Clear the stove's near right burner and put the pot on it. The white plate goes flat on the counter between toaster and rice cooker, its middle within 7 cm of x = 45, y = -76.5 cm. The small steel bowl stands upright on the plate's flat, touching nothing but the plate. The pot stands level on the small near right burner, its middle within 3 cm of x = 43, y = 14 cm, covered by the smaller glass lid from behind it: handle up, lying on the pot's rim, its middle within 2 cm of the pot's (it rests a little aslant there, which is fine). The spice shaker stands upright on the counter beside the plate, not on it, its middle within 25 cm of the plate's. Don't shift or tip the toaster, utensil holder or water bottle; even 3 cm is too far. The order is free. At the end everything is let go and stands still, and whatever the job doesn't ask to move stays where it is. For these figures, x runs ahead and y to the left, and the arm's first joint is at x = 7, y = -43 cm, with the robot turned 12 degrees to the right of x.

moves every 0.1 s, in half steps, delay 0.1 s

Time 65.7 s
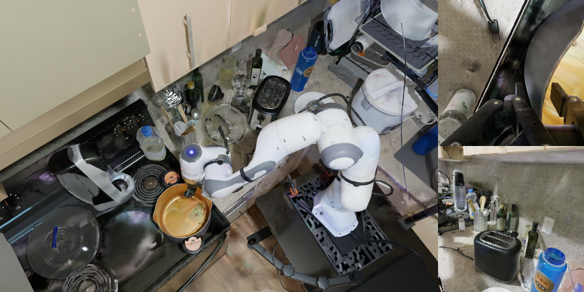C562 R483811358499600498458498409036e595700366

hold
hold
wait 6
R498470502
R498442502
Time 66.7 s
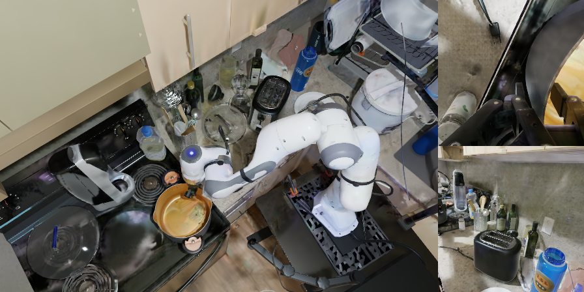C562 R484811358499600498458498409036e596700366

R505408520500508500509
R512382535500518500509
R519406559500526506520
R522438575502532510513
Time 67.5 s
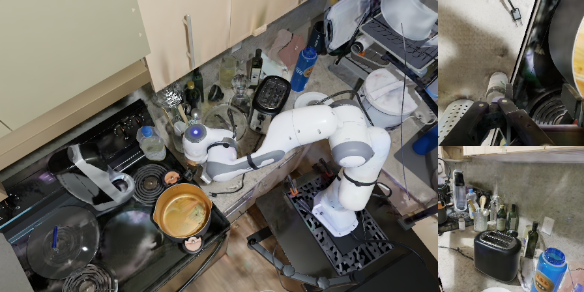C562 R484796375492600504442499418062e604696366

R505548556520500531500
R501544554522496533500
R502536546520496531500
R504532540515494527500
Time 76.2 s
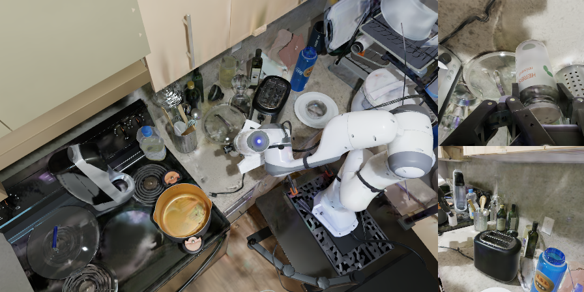C562 R524792403484590541410504457045e642687355

R506478500498504508490
R506480500498502508490
R506484500498502506490
R504492498
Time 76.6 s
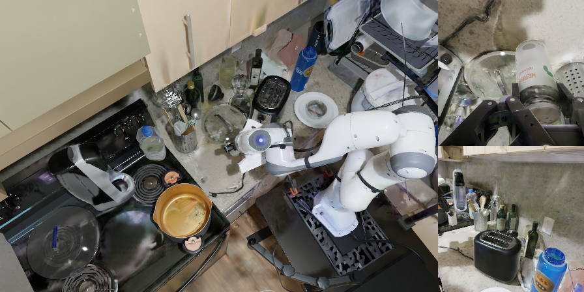C562 R525790404483590541409501459045e644687355

R500498496
R496502496
R494504494
R492504496
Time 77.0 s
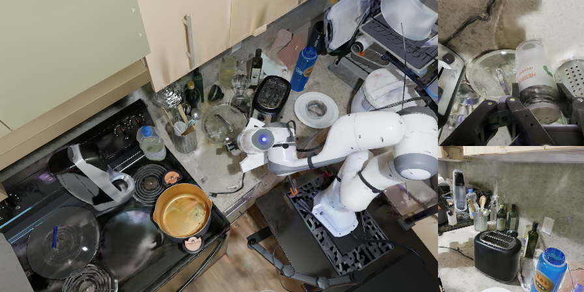C562 R526789404482590541409500459045e646687354

R492504496
R492504498
R494504500
R494504502
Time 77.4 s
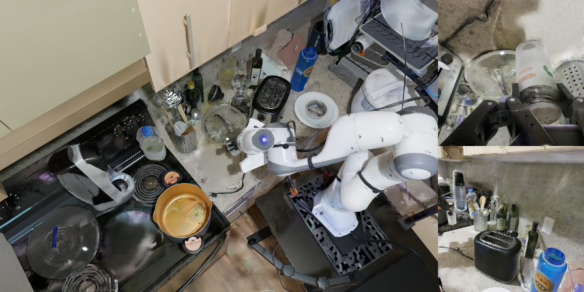C562 R526789403481590541409500459045e646687355

R496504502
R496502502
hold
hold
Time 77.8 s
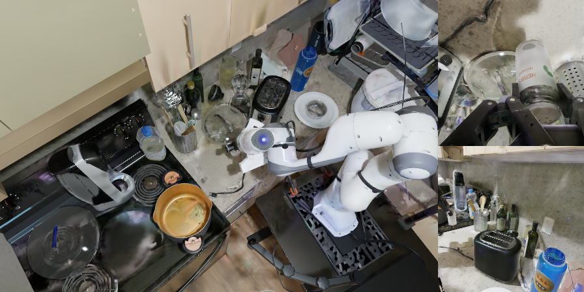C562 R526790403482590540409500459045e646687355

R496496502
R498496502
R498496502
hold
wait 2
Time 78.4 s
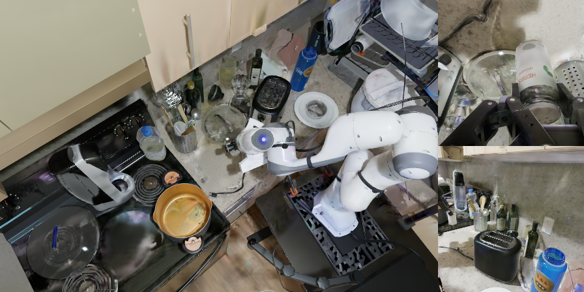C562 R525789403481590540409500459045e645687355

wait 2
R527508513502510500490
R553516525502522500490
R580524536502532498490
R598526543502536498490
R606522545504538500490
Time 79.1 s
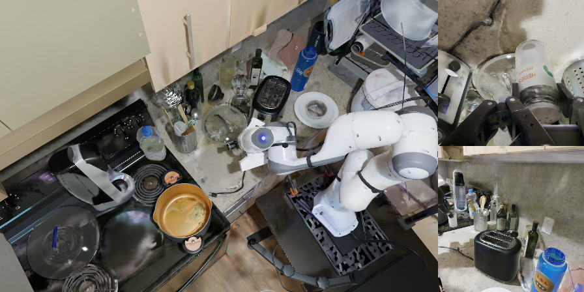C562 R531793407487591540405500470045e646687354

R612518545506538500490
R614518545506540500490
R612516543508538500490
R610518545508540500490
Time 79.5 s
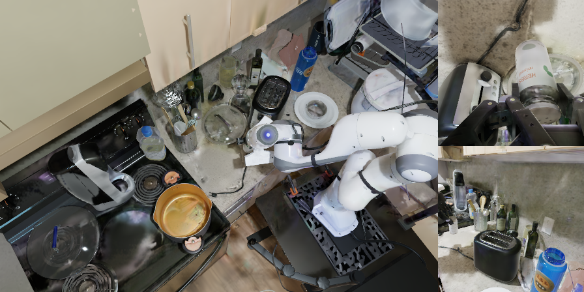C562 R542797412494591541401500487045e649688352

R610518545508540500490
R608518543508538500490
R610518543506538500490
R610518543506538500490
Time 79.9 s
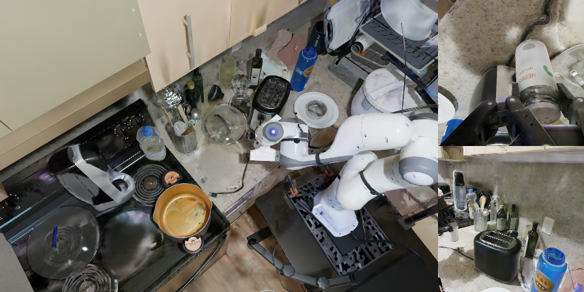C562 R557801419503591542400500509045e652689350

R610518543506538498490
R608520543508538498490
R608522543508538498490
R608522543508538498490
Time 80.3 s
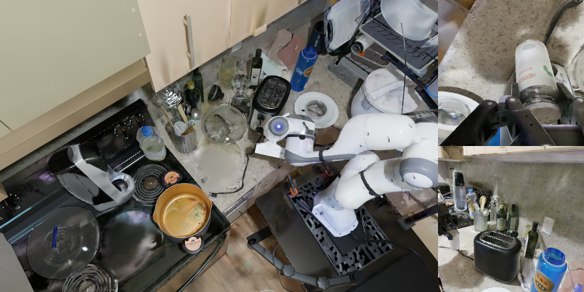C562 R570805426512591540404500527045e654689348

R588516532506528498490
R586516532506526498490
R588518534506526498490
R598522539506528498490
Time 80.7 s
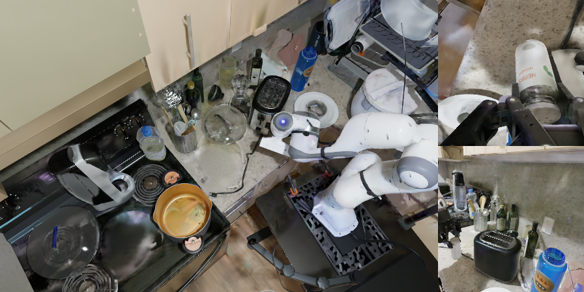C562 R579808430517591538408501540045e653689347

R584520534506524498490
R582524534506520500490
R580528538506518500490
R580534540506518500490
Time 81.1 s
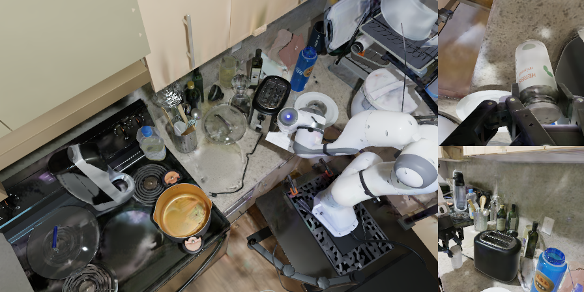C562 R592811437524590537415501552045e652689346

R580544544504514502490
R574550544502510502490e479494531
R558546535502506502490e482494533
R545550526
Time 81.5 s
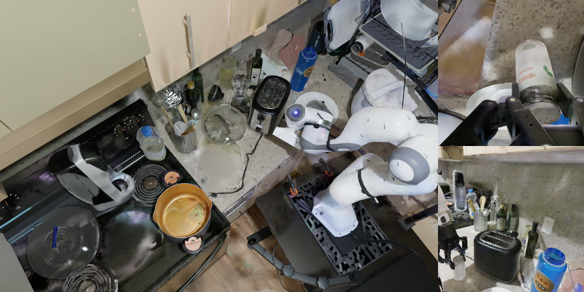C562 R602815443526590536418501557045e651688348

R531550519
R525550513
R516540507
R512536503
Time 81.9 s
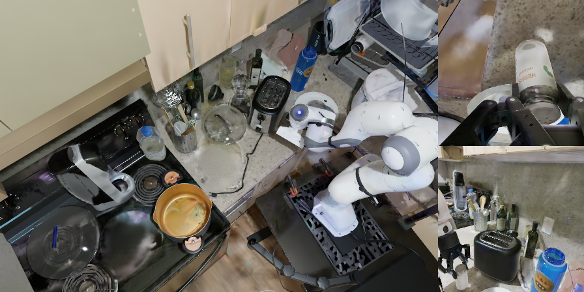C562 R607822447526590536419501558045e647688354

R506532502
R504528502
R504528502
R504524504
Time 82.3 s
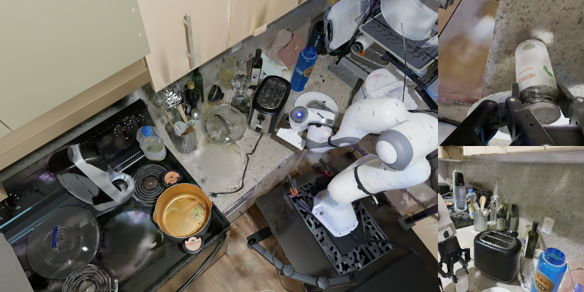C562 R608826446526590536419501558045e644687358

R504524504
R502524504
R502520502
R500516500
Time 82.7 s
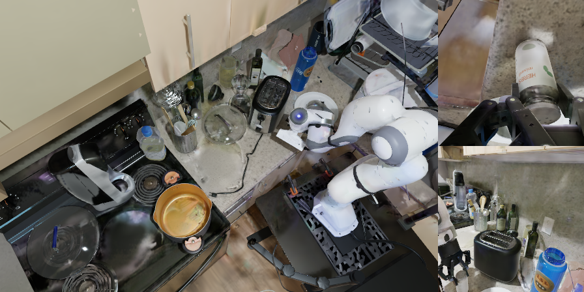C562 R608828447526590536419501558045e642687360

R500510500
R500506500
R500504500
R500504500502500502523
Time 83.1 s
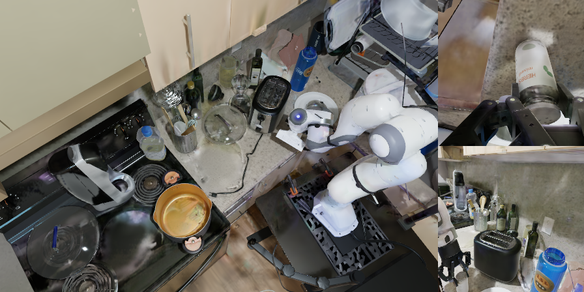C562 R608829447527590535419501558045e641687361

R502504500502500500523
R502504498500500500523
R500502496500500500516
R500504496500500500506
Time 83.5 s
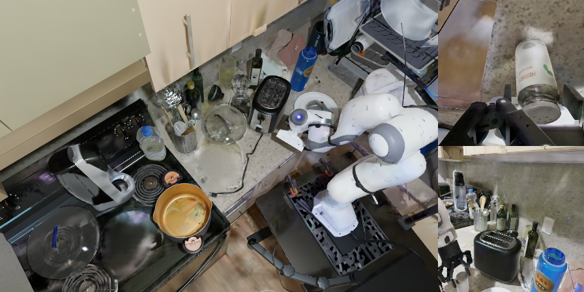C562 R608829447526589536419500558068e641687362

R500504494
R500502496
R502502496
hold
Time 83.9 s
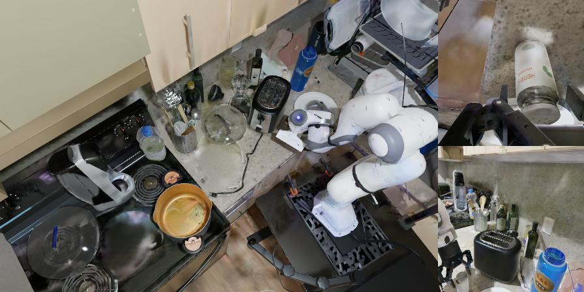C562 R608830447526589536419500558068e641687361

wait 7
R491470488
R483442477
R458406460500496500495
R439378447500492498495
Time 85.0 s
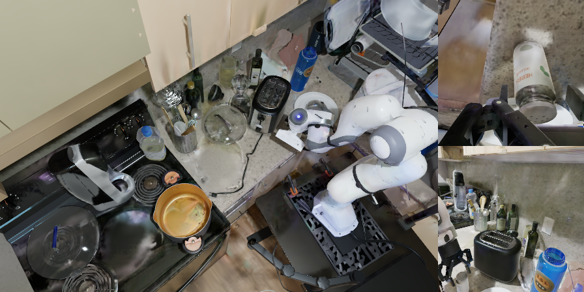C562 R606827446525590536419499559067e643687359

R419368438500486496487
R407370434500482496491
R395382443498476496486
R386394451494470494493
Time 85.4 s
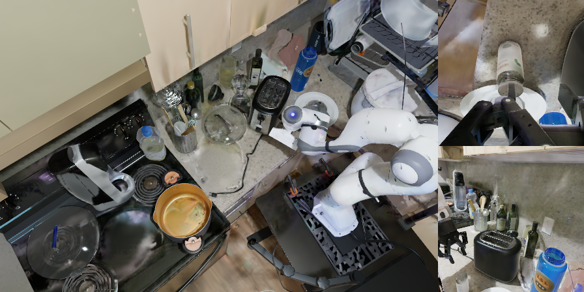C562 R591807439522589540415497553052e653689346

R390424469490466492490
R395450483488466491500
R404470495485466489500
R404490505483464487500
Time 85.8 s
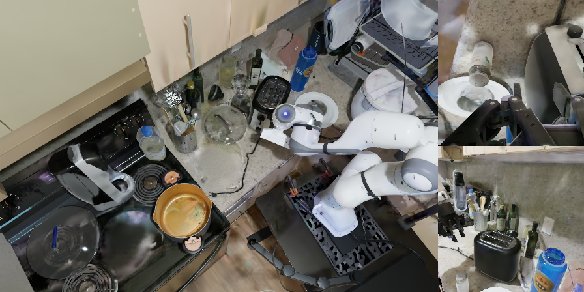C562 R575797436515589542407498537041e655689346

R398504511481460485500
R410510510481466487500
R407520519481462489500
R403526525479458489500
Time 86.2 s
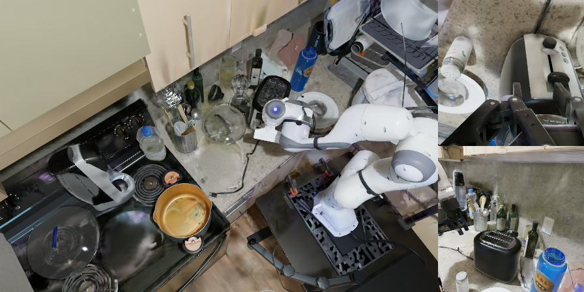C562 R564796438512591540402504520041e648688353

R419524522482464491500
R415526524482462491500
R409528526482460491500
R421522520486466493500
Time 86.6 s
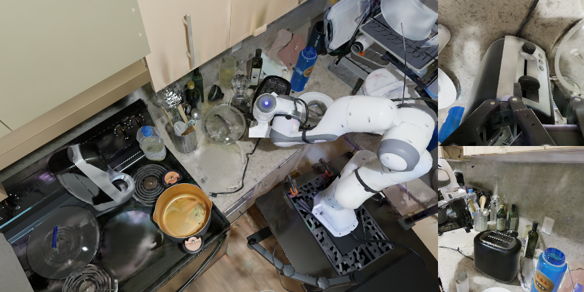C562 R553800442508593536400509500041e639687360

R415526522484462493500
R409528524484458491500
R421522520486464493500
R415524524486462493500
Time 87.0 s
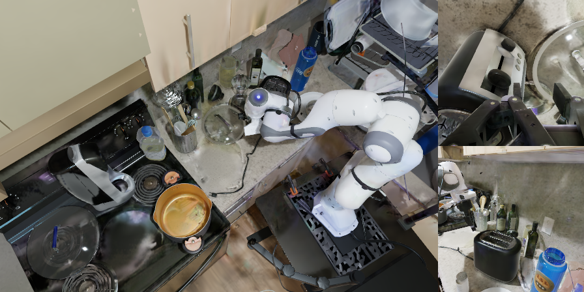C562 R544803445505595532402511482041e630688366

R407528527484458491500
R419524522486464493500
R413526526486462493500
R409528526486460493500
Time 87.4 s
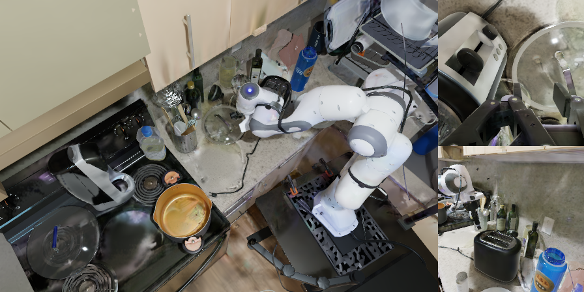C562 R535805449502596528407512466041e622690371

R417524522488464493500
R419522522488466493500
R425522518490470492500
R430518511490472492500
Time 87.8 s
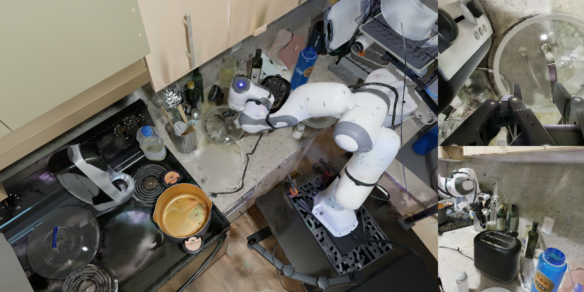C562 R525809453500597524415513449041e613694377

R438516507490476492500
R452510500490482494500
R460508498490484494500
R468506498490486494500
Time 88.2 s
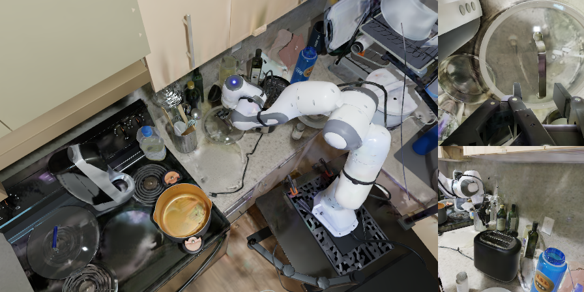C562 R518811456499598522420512441041e608697380

R470504495490486492500
R472504495490488492500
R470504493490488492500
R470506493490488494500
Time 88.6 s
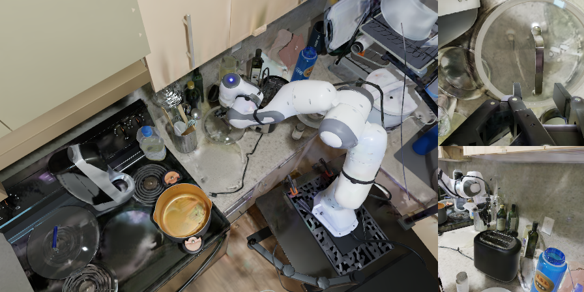C562 R516812457499598521423513437041e606698382

R474504491492490494500
R479504489492492494500
R485502487492494494500
R487500485492496496500
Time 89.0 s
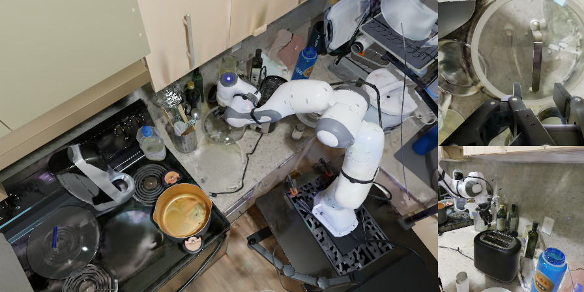C562 R514813458499598520425513435041e604699383

R489498485492496496500
R489498485494496496500
R489498487494496496500
R492500492
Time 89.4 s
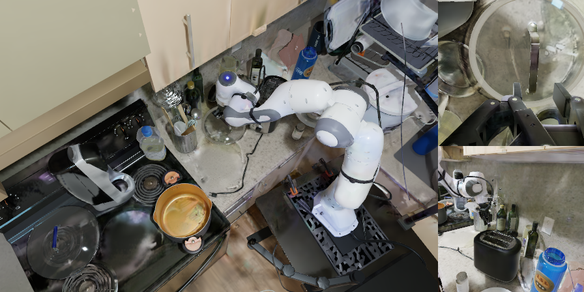C562 R513812457500598518426512433041e603700383

R496500496
hold
hold
hold
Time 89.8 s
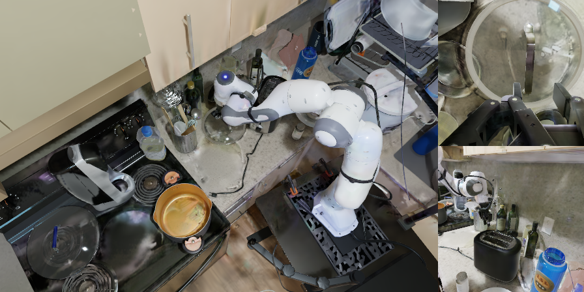C562 R512813456501599516427512433041e602701384

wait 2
R500524504
R498548510498502498500
R497570514
R495580518
R491564520500502502500
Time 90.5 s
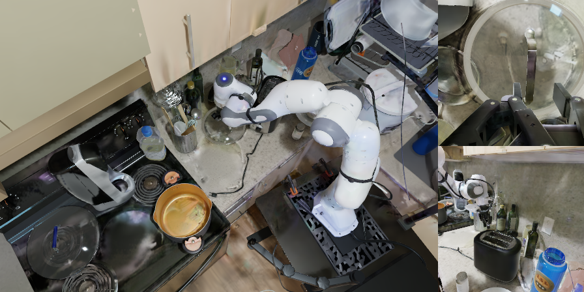C562 R513818456503599515427512433041e601702385

R489554521
R487542519
R487536517
R489526515
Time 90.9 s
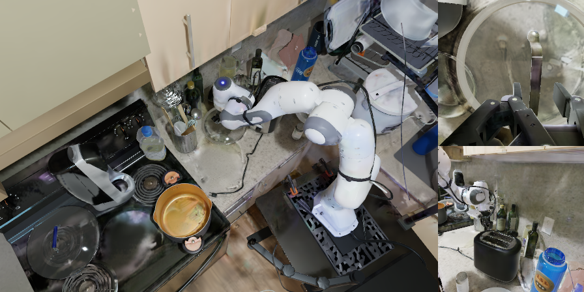C562 R513828458504599513427512433041e597706389

R491524512
R491520512
R491520512
R493520512
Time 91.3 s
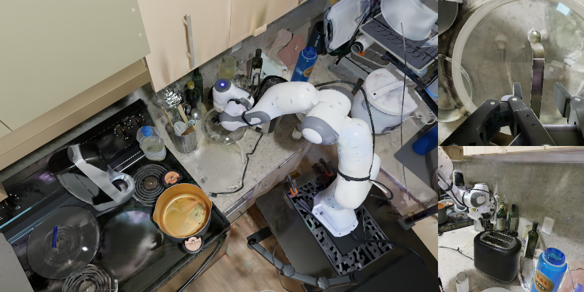C562 R513831458504599513427512433041e595708390

R493522512
R493522512
R493516512
R493510512
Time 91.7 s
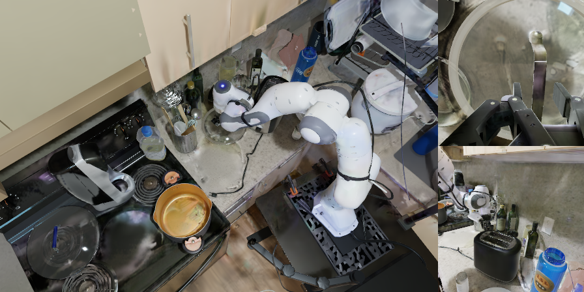C562 R513833458504599513427512433041e595708390

R492504510
R492502510
R494502508502500502460
R498502504502500500460
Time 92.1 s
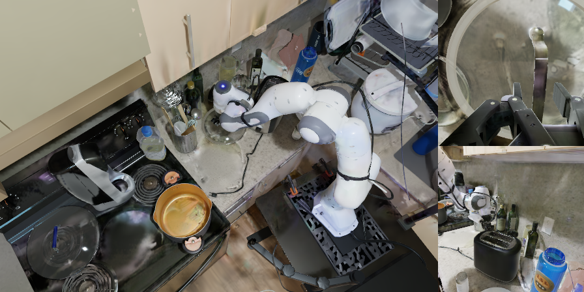C562 R512834460502599514427511433039e594709391

R498502502502500500461
R498500502502500500471
R500500502502500500481
R500500500500500500486
